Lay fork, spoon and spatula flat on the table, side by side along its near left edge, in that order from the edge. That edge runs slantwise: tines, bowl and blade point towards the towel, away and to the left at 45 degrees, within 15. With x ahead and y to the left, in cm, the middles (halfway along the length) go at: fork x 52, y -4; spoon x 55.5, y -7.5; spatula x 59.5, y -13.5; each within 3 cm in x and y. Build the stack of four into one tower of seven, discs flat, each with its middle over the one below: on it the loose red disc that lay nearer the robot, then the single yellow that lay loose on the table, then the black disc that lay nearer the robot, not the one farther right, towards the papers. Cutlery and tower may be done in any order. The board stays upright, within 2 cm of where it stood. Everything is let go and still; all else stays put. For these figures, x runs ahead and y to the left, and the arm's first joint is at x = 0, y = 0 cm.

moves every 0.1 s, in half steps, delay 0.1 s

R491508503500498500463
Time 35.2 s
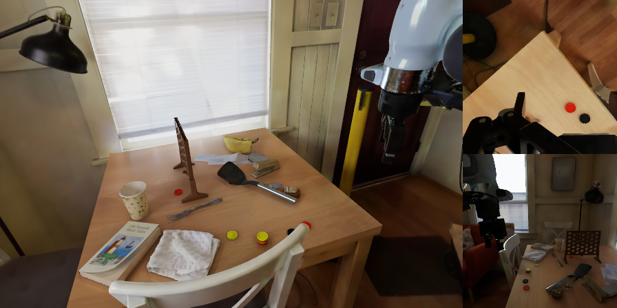C528 R593574387508599515461517409087e678475307

R480518504497498501463
R450544513495494503466
R420568520494490506475
R381598531489484507485
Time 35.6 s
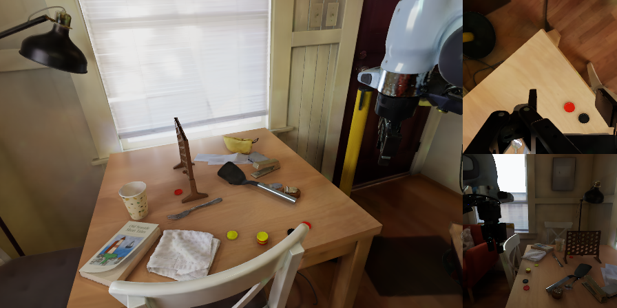C528 R591577387508599515462516409060e675474309

R354620541485480508494
R344634548482480505500
R341642556482478505500
R358646555484480503500
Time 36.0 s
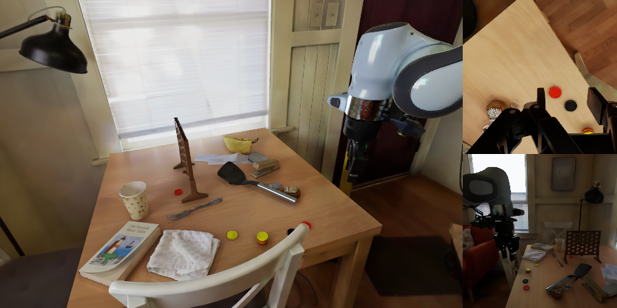C528 R573592389501600509470509405049e657471323

R377646551487482502500
R409644542491488501500
R432638535493490502500
R453620527497494501500
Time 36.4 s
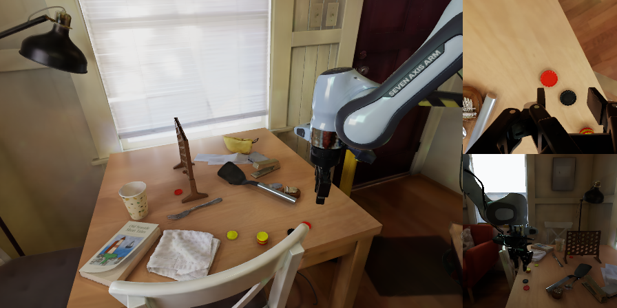C528 R558614394500600502478502403049e632476337

R469602519
R476570515
R481546513
R481522513
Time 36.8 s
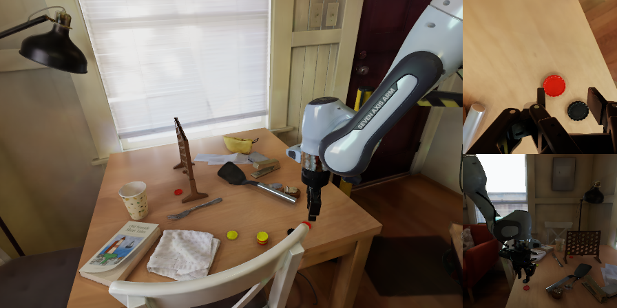C528 R556629395501600501479501402049e620482343

R484506512
R486498512
R486496510
R489498509
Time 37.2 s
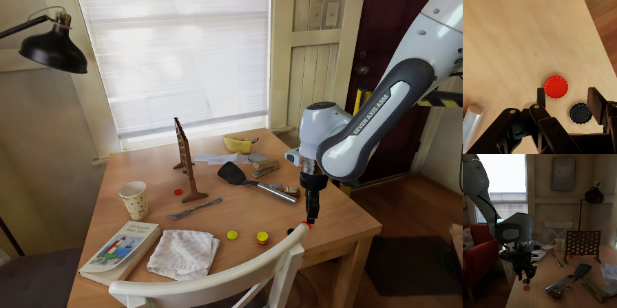C528 R555631396501600501479501402049e618484345

R489498509
R491500508
R494500506
R497502503
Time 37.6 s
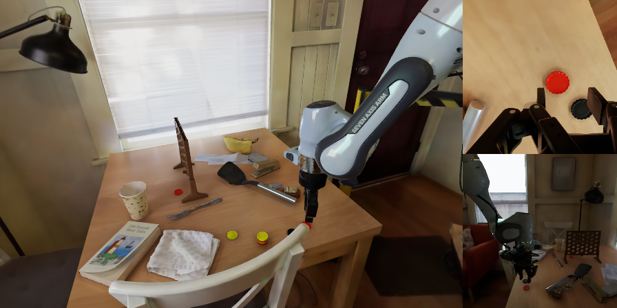C528 R554631397500600501480501402049e618484345

hold
hold
hold
R502508501
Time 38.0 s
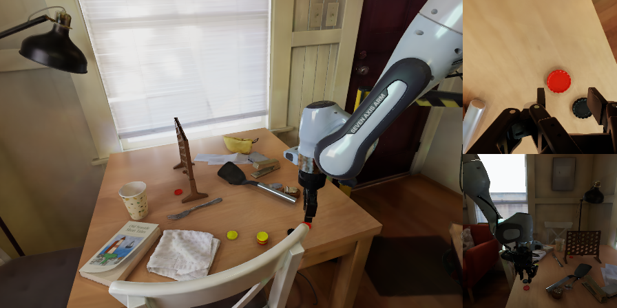C528 R553631397500600501480501402049e617484345

R504516501
R504532501
R504548501
R502552501
R502552501
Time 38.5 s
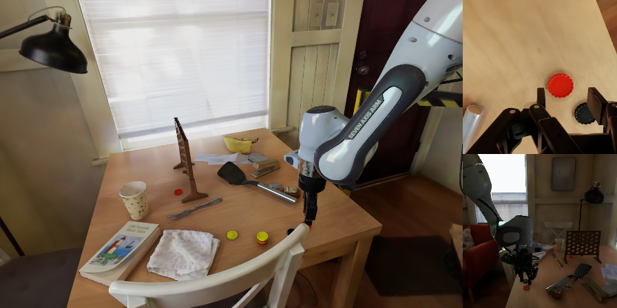C528 R554635397499600501480501402049e615486347

R499538502
R497526501
R497512503
R497502501
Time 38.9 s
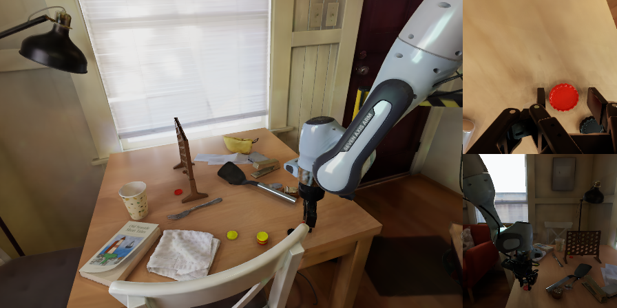C528 R554641397500600501480501402049e612489349

hold
hold
hold
R500498500500500500460
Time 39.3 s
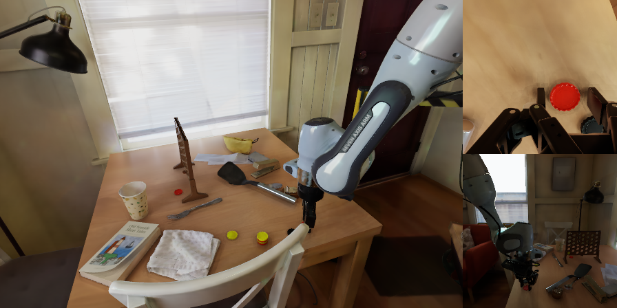C528 R554642397500600501480501402049e611489349

R502498501500500500460
R502498501500500500460
R502498501500500500463
R503498499500500500469
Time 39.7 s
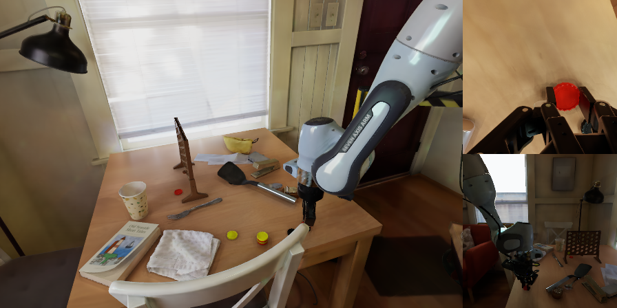C528 R554642397500600501480501402031e612489349

R501498498500500500469
R501498498500500500469
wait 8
R503488499
R503478499
R495452496
R492428493
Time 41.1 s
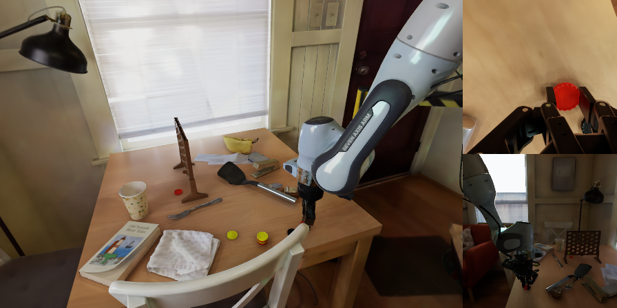C528 R553641398499600501480501402031e612489349

R470418482
R450418471
R417440458
R389464452
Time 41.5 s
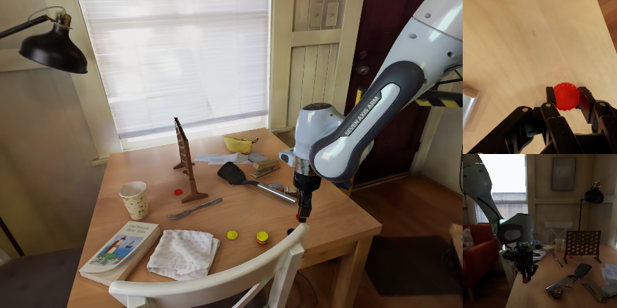C528 R547630396497600501481500402031e615485345

R376488449500502494490
R370504454500502494490
R385516467501504492490
R400522478502504492490
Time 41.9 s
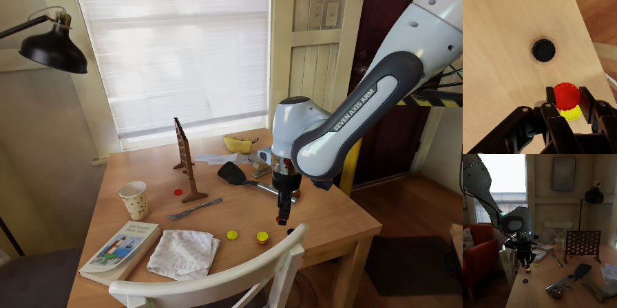C528 R530625386496600500481499402031e612486342

R428524494503504490490
R449522501503504490490
R472518508502504492490
R486514510502504492490
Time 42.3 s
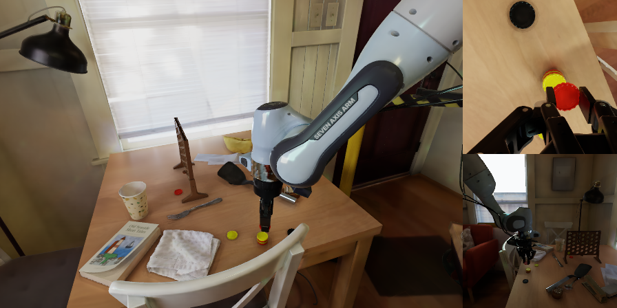C528 R519626383496600500481499402031e606490342

R495512509502504492490
R499510508502504492490
R499510508502502492490
R501510509502502492490
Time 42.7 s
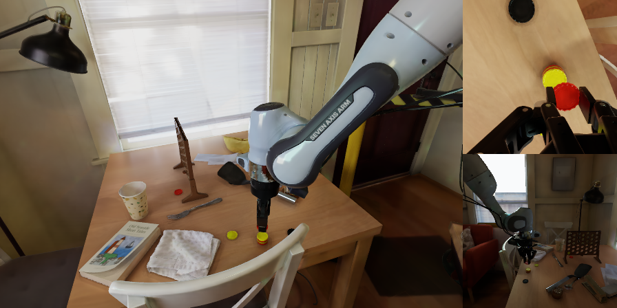C528 R518626383497600500481499402031e605491342

R500510506502502494490
R498510506
R499506504
hold
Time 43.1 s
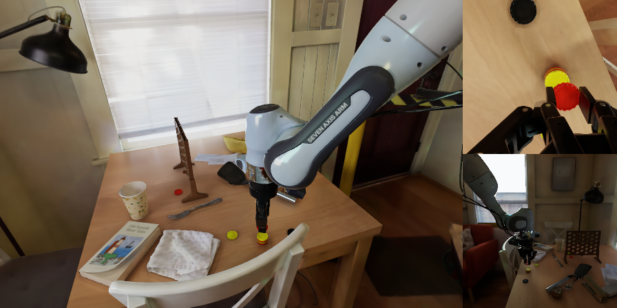C528 R518627383499600500480500402031e604492342

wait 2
R503496499
R503498499
R503498499
R503498499
R503498499
R503498499
R503498499
R504504499
R508512501
R508526501
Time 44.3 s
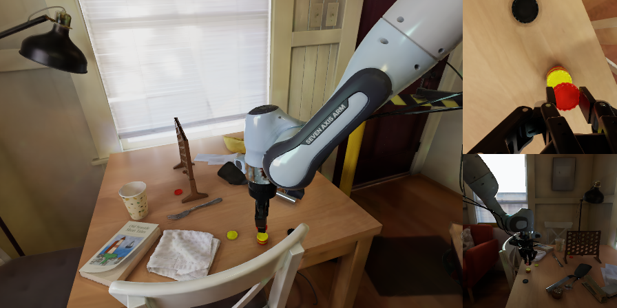C528 R517628384500600501480501402031e603493342

R506538500
R504544501
R499544502
R497536503
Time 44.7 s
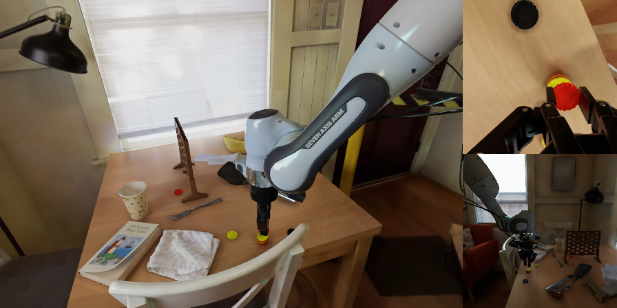C528 R519631384501600500480500402031e602494343

R492528504
R492520504
R490514505
R490510505
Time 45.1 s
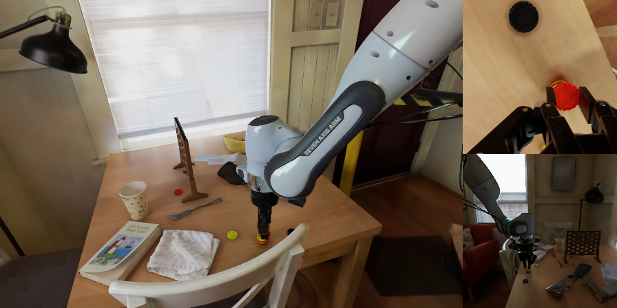C528 R520634384502600500480501402031e601495343

R490508505
R490508505
R490508505
R492510504
R496508501
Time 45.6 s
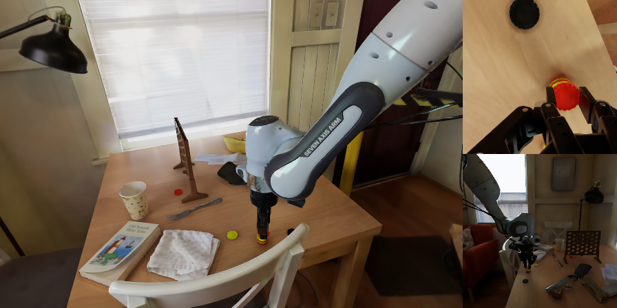C528 R519634384500600501480501402031e601496343

R498506499
hold
hold
hold
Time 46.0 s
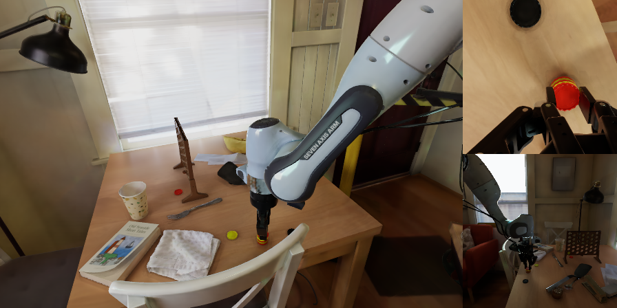C528 R518636384500600501480501402031e600496344

hold
hold
hold
hold
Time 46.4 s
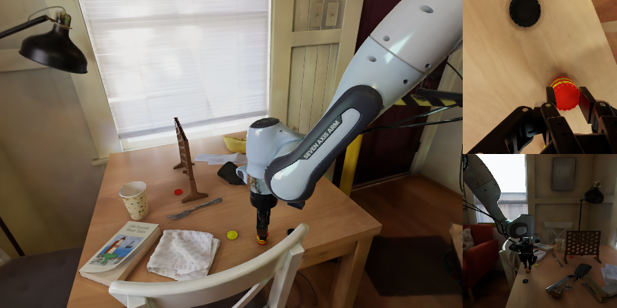C528 R518636384499600501480501402031e600496344

hold
hold
hold
R502496501500500500515
R502496501500500500515
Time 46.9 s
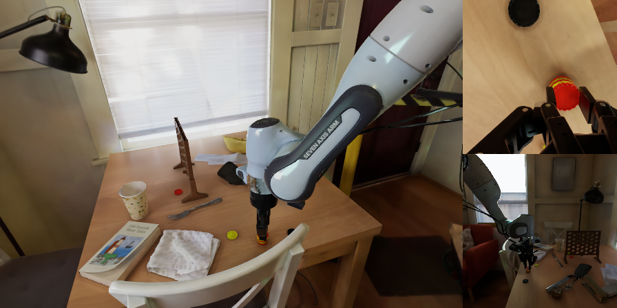C528 R518636384499600501480500402031e600496344

R502496501500500500515
R500496500500500500509
hold
hold
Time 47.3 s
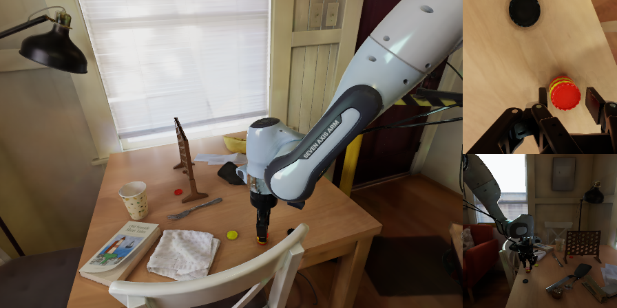C528 R518636384499600501480500402046e600496344

hold
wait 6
R503492499
R503484499
R498476499
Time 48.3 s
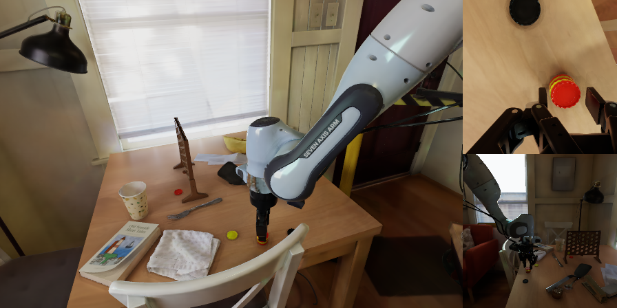C528 R518635384499600501480501402046e601496344

R494470500501502498500
R473476506499506497500
R450484511499508497500
R419494518499514497500
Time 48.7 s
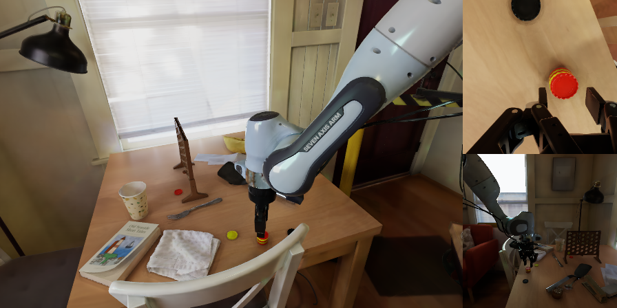C528 R516631385498600501480500402046e601495344

R395504525501520498500
R391516526501520496500
R395526525501520496500
R417530522501516496500
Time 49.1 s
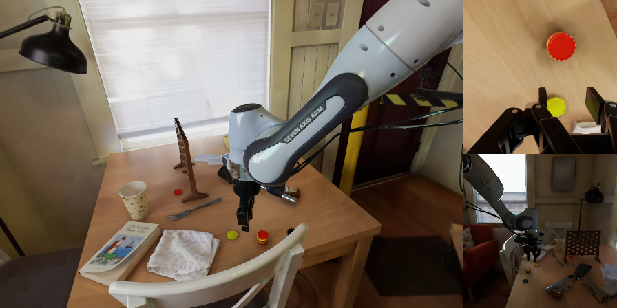C528 R505627387498600500474499404046e598499344

R437528520501514496500
R459524516501510496500
R473520512501508496500
R482516509501506496500
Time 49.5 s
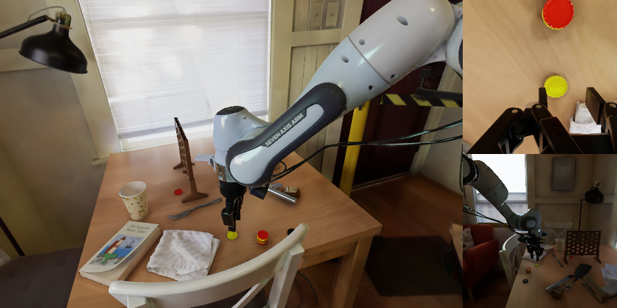C528 R497629389498600500470499405046e593506346

R489516507501506496500
R492514506504506495500
R494516506504506495500
R494514506503504497500
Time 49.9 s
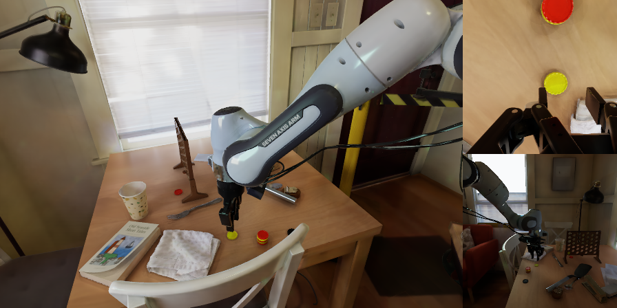C528 R496630389498600500468499405046e592507346

R494512504
R499506504
hold
R501496503
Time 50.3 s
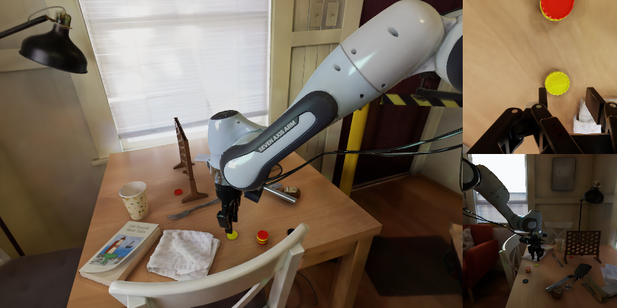C528 R495632390499600500467500406046e590509346

R504496501
R504496501
R504498499
R504498499
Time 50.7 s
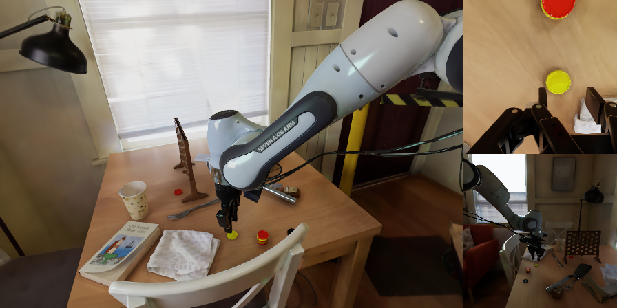C528 R495631390499600501467500406046e590509346

R504498499
R503498499
R503498499
R503498499
R504504499
R506512502
R506530502
R506546502
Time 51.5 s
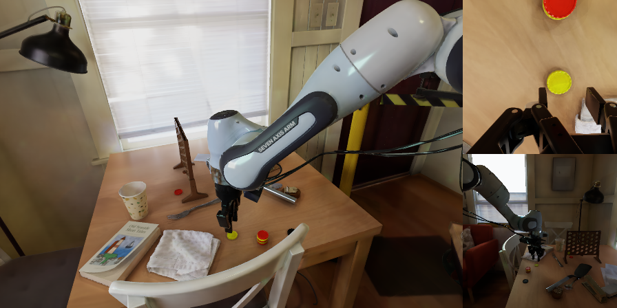C528 R495632390500600501467501406046e590509346

R503554503
R499556504
R494546506
R489534507
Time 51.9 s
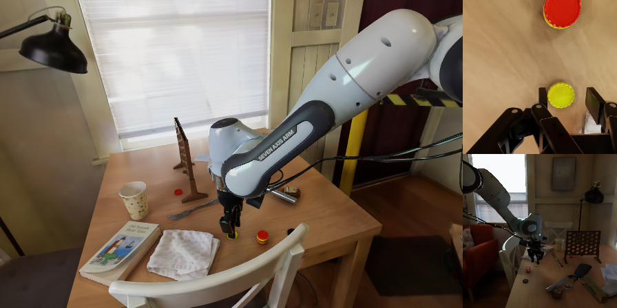C528 R497637389502600500467501405046e589511346

R487522506
R485514508
R485510508
R485508508
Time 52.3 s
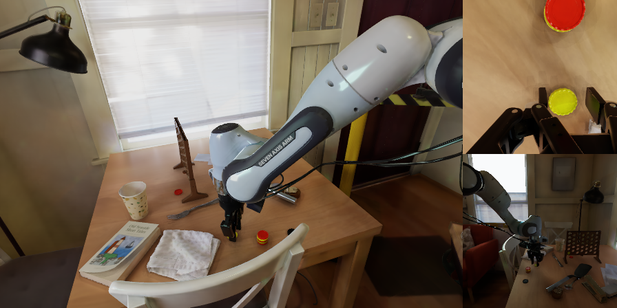C528 R498640389502600500467501405046e588513346

R485508508
R485508508
R487510506
R491508503
R494506500
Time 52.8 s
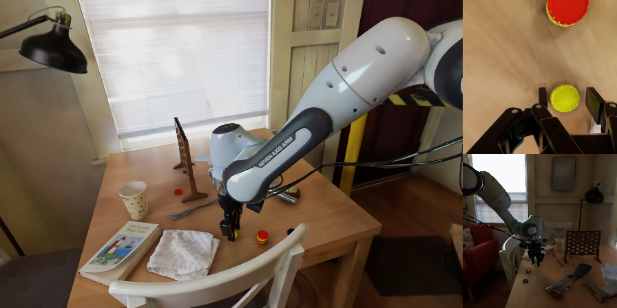C528 R496640390500600501467501406046e588513347

R494502498
hold
hold
hold
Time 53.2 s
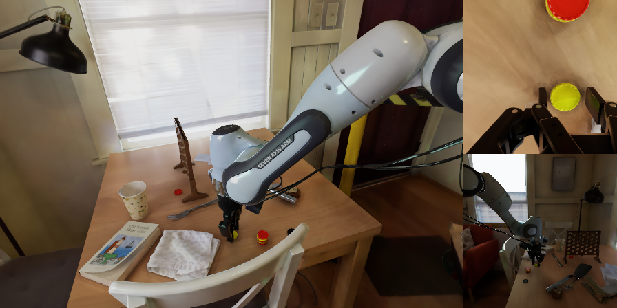C528 R496641390499600501467501406046e588514347

hold
hold
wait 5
R504500499501500498460
R504500499501500498460
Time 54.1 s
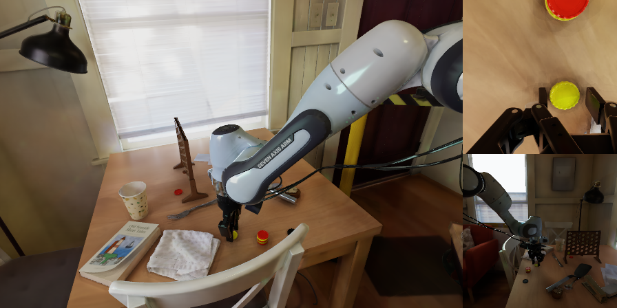C528 R495641390499600501467501406045e588514347

R503500499499500497460
R504500499499500497466
R504500499501500498469
R502500501500500500469
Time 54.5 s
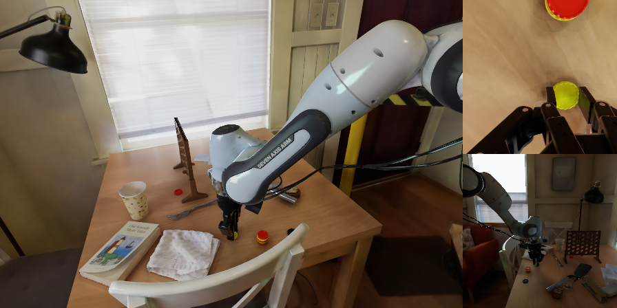C528 R495641390499600501467501406031e588514347

R502500501500500500469
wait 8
R502490501
R502482501
R507456498
R512430495
R535410490
R559402481
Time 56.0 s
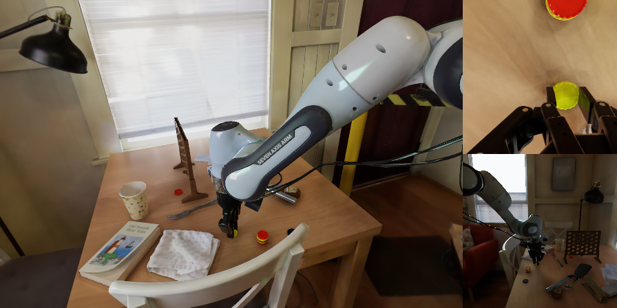C528 R495637391499600501467501406031e589512347

R593420471
R617440462
R620462461
R612476465
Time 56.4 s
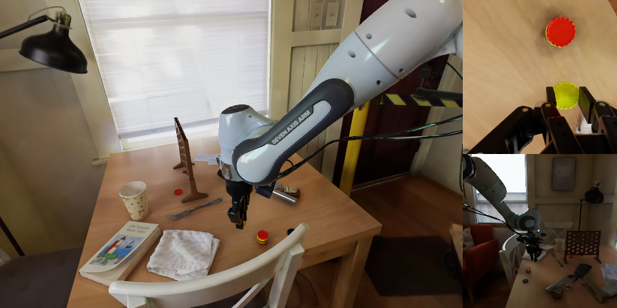C528 R505628388501600500466500406031e596502345

R586484473
R563486480
R537486489
R521484494503498505490
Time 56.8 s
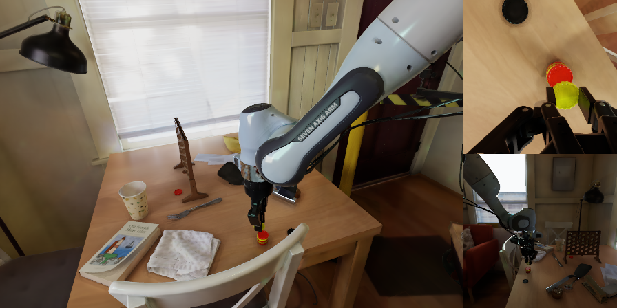C528 R516627384502600499466500406031e602494342

R509484499503498505490
R504486501504498506490
R502486501504498506490
R502488501504498506490
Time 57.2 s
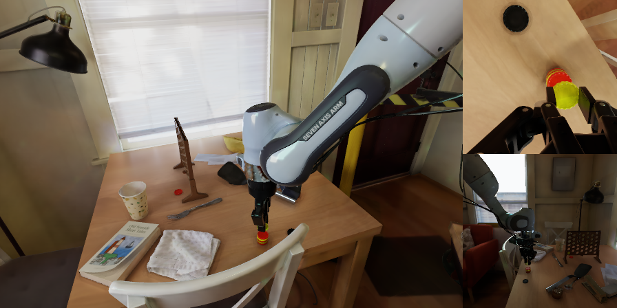C528 R518627384501600499466500406031e603493342

R503488499
R503490499
R501494498
hold
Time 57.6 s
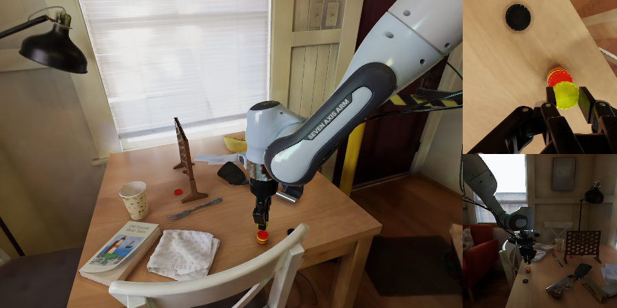C528 R518625384499600501467501406031e605491342

hold
R498504499
R496504499
R496504499
R496504499
R496504499
R497504501
R497504501
R497504501
R497510501
R497518501
R497532501
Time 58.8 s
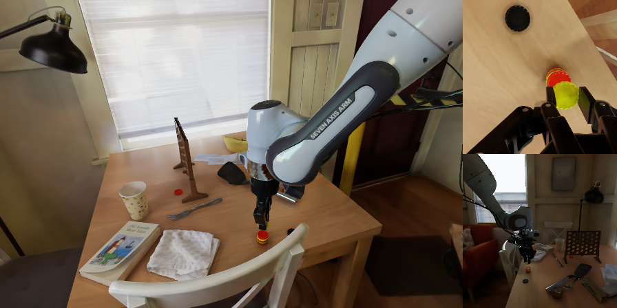C528 R519625384499600501467501405031e605491341

R497542501
R497542501
R496540501
R495530503
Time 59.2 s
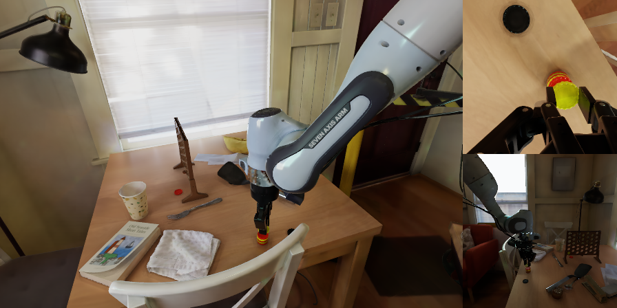C528 R519630384499600501467501405031e603493342

R495520503
R492510504
R492504504
R492502504
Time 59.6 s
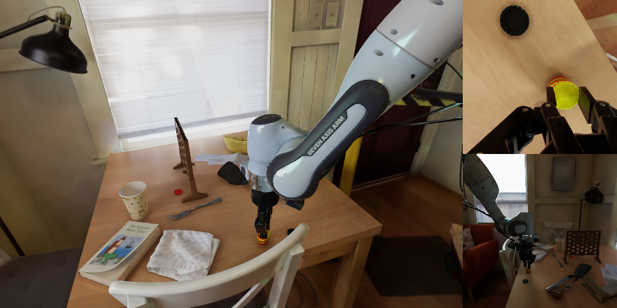C528 R519633383500600502468501405031e602494342

R492502504
R492502504
R492502504
R492502504
R495502503
hold
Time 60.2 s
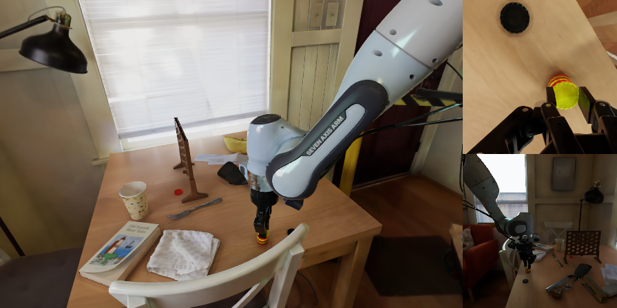C528 R518633384499600502467501405031e601495343

hold
hold
hold
hold
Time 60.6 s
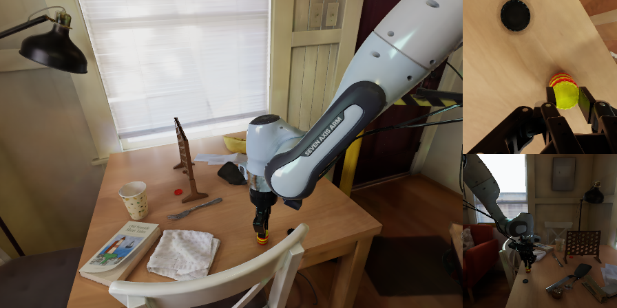C528 R518633384499600501467501406031e601495343

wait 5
R503498499499500497515
R503498499499500497515
R503498499499500497515
R500498500500500500508
